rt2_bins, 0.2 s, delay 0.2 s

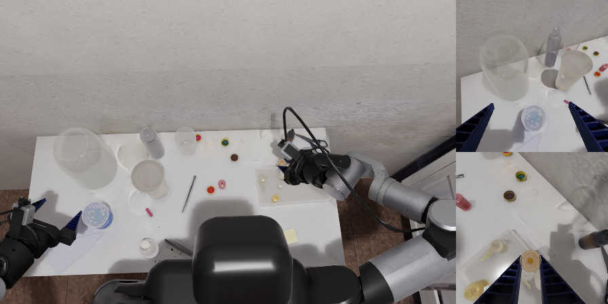R 404 -187 86, 40 50 -77, 79 -62 1, 24. L 245 423 282, 77 -30 -56, -35 -94 2, 103. Camera 42 -5 1254, 33 -1 -94, -4 -100 0

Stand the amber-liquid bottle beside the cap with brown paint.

0 134 148 122 128 128 127 222 128 128 128 128 128 128 0
